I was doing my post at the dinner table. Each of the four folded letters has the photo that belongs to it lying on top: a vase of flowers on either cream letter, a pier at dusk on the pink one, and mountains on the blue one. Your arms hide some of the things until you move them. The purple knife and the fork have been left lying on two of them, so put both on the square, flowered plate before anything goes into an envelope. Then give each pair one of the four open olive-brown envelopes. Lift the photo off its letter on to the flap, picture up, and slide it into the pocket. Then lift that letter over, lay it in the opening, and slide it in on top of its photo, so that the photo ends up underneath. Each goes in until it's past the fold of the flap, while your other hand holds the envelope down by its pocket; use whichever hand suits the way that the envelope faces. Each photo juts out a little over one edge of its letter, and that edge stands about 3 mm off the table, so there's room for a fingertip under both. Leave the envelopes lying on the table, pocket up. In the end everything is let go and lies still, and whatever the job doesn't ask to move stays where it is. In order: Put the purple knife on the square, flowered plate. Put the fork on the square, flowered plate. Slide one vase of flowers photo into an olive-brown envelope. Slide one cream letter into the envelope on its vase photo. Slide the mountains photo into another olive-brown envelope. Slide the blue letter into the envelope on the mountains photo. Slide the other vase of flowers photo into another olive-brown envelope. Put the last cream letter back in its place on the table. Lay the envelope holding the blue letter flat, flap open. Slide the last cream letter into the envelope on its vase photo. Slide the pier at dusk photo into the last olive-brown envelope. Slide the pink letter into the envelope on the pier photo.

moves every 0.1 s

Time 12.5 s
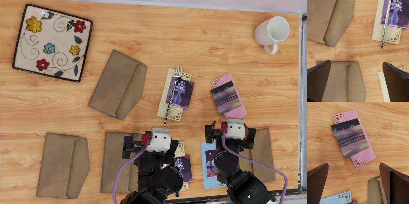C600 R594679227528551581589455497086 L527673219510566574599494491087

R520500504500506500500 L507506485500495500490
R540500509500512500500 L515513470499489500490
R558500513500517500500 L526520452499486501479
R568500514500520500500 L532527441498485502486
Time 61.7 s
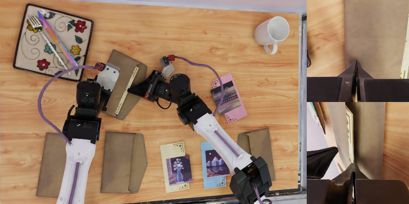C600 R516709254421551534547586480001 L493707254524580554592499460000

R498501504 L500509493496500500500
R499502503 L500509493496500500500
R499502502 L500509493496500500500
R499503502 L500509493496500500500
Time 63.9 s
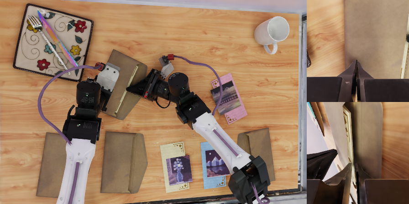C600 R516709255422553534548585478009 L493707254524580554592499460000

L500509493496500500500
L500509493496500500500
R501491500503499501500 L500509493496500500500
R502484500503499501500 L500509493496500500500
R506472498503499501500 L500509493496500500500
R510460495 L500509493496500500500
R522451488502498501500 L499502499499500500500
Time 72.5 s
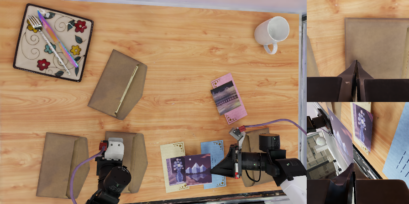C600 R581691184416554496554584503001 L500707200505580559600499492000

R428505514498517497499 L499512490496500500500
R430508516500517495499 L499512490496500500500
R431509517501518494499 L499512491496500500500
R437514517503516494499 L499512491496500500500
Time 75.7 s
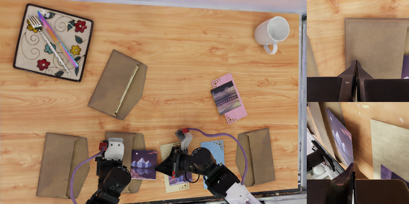C600 R540708185424565507565576495001 L500707200505580559600499492000

R487500504500505501500 L499512491496500500500
R478499505500505504500 L499512490496500500500
R470498507502503507500 L499512491496500500500
R467497507503502509500 L499512490496500500500
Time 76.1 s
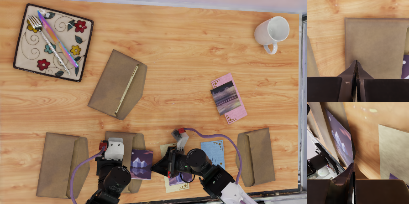C600 R535708185423563507563577492001 L500707200505580559600499492000

R466496508503502510500 L499512490496500500500
R466495508504502510500 L499512490496500500500
R466495508503502510500 L499512490496500500500
R468497507503502507500 L499512490496500500500
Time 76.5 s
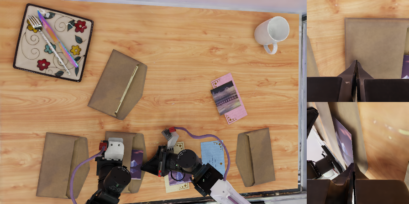C600 R526709185419558508558581491001 L500707200505580559600499492000

R470498507503501505500 L499512490496500500500
R477498506503501503500 L499512490496500500500
R484497505503501502500 L499512490496500500500
R492498503503501502500 L499512490496500500500
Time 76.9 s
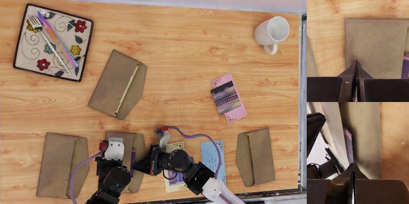C600 R520709186418556508556583492001 L500707200505580559600499492000

R495499503503501501500 L499512491496500500500
R496499502503501501500 L499512490496500500500
R496499502 L499512490496500500500
R496499502 L499512490496500500500
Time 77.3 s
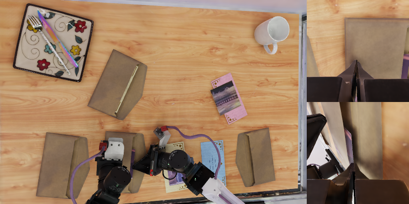C600 R520709187418556509556583492001 L500707201505580559600499492000

R497499501 L499512490496500500500
R498500501 L499512490496500500500
L499512491496500500500
L499512490496500500500
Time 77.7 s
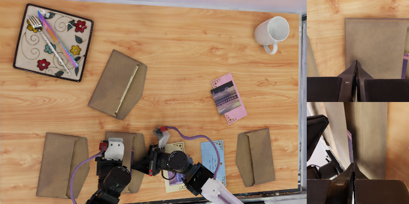C600 R519709187417555510555583494001 L500707201505580559600499492000

L499512490496500500500
L499512490496500500500
L499512490496500500500
L499512490496500500500
R501501499499500500514 L499512490496500500500
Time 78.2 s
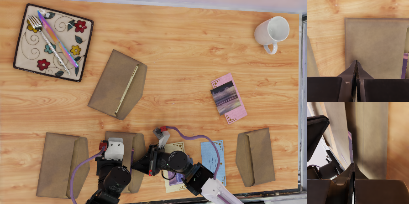C600 R519709187417555510555584494002 L500707201505580559600499492000

R501501499499500500509 L499512490496500500500
R501500499499500500507 L499512490496500500500
L499512490496500500500
L499512490496500500500
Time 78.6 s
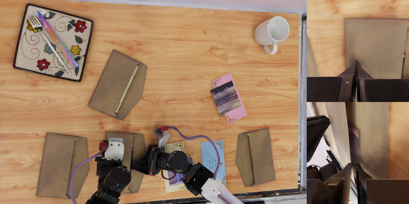C600 R519709187417555510554584493010 L500707201505580559600499492000

R501501499 L499512490496500500500
L499512490496500500500
R511498496498499494500 L499512490496500500500
R521495493497498489500 L499512490496500500500
R527478492498498493500 L499512490496500500500
R528458493500496499500 L499512490496500500500
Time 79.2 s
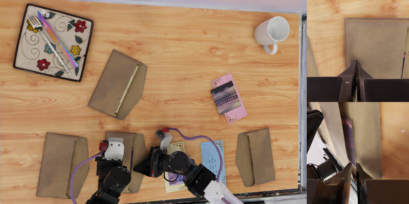C600 R522707185420559508559581492010 L500707201505580559600499492000

R544452494502495504500 L499512490496500500500
R562458492501492505500 L499512490496500500500
R583479488500490502500 L499512490496500500500
R593494485499488500500 L499512490496500500500
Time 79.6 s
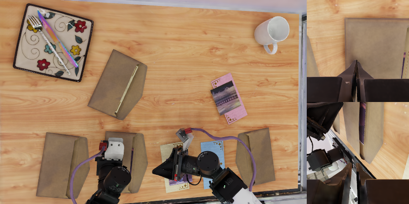C600 R539694187416554509554584495010 L500707201505580559600499492000

R597502480498486499500 L499512490496500500500
R597504475498484499500 L499512490496500500500
R595501472498483500500 L499512490496500500500
R593498468498483502500 L499512490496500500500
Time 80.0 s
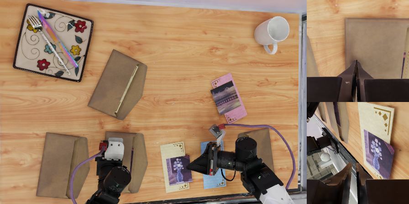C600 R569695188418557505557582497010 L500707201505580559600499492000

R591494469498483503500 L499512490496500500500
R587487474500482506500 L499512490496500500500
R587487479500483506500 L499512490496500500500
R592487481499484507500 L499512490496500500500
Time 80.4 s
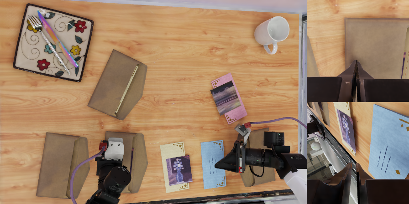C600 R594696188418558500558582503010 L500707201505580559600499492000

R585495485499488507500 L499512490496500500500
R576505488500490506500 L499512490496500500500
R539514485499492505500 L499512490496500500500
R504519484498493504500 L499512490496500500500
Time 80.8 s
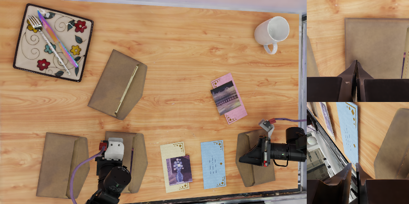C600 R617702190417556499556583505010 L500707201505580559600499492000

R482516484497494502500 L499512490496500500500
R477517485496496500500 L499512490496500500500
R480512485495498499500 L499512490496500500500
R483506487495500499500 L499512490496500500500
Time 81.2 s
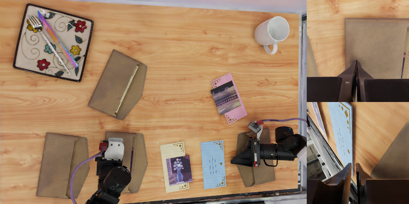C600 R611708188418557495557582509010 L500707201505580559600499492000

R489499489495501500500 L499512490496500500500
R493495491495501500500 L499512490496500500500
R495492492496501501500 L499512490496500500500
R496490491496501501500 L499512490496500500500
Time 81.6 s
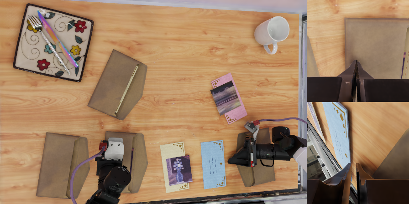C600 R610710187419558495558581508010 L500707201505580559600499492000

R496490491496500501500 L499512490496500500500
R496490491497500501500 L499512490496500500500
R496491491497500502500 L499512490496500500500
R496492491496500502500 L499512490496500500500
